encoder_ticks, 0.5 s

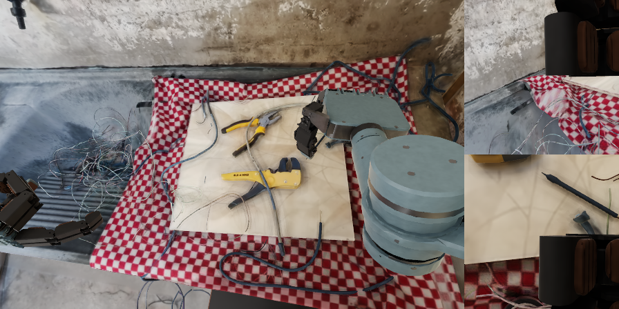R joints -8 109 -22 -49 26 62 104, 532 -70 153, -33 21 -92, -83 40 39, 79, tips -75 -63 116, -94 -152 119, -73 -169 115, -14 -81 61, 5 -92 53. L joints -93 -51 -126 80 -104 -131 -16, 362 428 205, 93 2 -35, 2 -100 -2, 147, tips -81 47 121, -118 210 87, -92 222 82, -12 82 61, 8 92 53. Camera 292 -9 604, 39 21 -90, 16 -97 -16
1957,3292,1793,1493,2344,2756,3236,79,-75,-63,116,-94,-152,119,-73,-169,115,-14,-81,61,5,-92,53,989,1469,612,2956,867,558,1865,147,-81,47,121,-118,210,87,-92,222,82,-12,82,61,8,92,53

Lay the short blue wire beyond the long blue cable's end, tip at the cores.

1948,3312,1805,1536,2348,2774,3224,80,-75,-63,116,-94,-152,119,-73,-170,115,-14,-82,62,5,-92,53,989,1469,612,2956,867,558,1865,147,-81,47,121,-118,210,87,-92,222,82,-12,82,61,8,92,53
